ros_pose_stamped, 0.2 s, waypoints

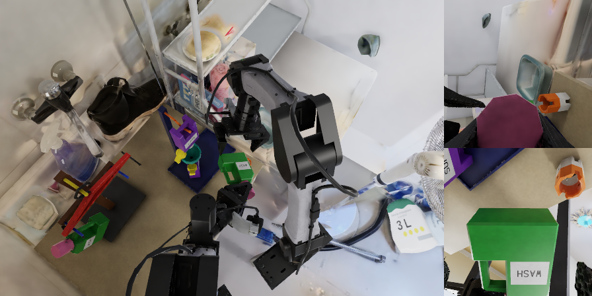R 299 -184 245, -23 36 -90, -41 -88 -25, 94. L 194 -138 230, 18 -91 -38, -25 33 -91, 33. Camera 71 30 987, 32 -23 -92, -58 -81 0
right_pose: {position: {x: 0.2993, y: -0.1837, z: 0.2452}, orientation: {x: -0.957, y: 0.189, z: 0.153, w: 0.158}}
right_gripper: {position: 0.0936}
left_pose: {position: {x: 0.1942, y: -0.1379, z: 0.2296}, orientation: {x: -0.158, y: 0.814, z: -0.559, w: 0.003}}
left_gripper: {position: 0.0331}

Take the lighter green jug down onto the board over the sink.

right_pose: {position: {x: 0.2993, y: -0.1761, z: 0.2204}, orientation: {x: -0.955, y: 0.180, z: 0.164, w: 0.169}}
right_gripper: {position: 0.0940}
left_gripper: {position: 0.0000}
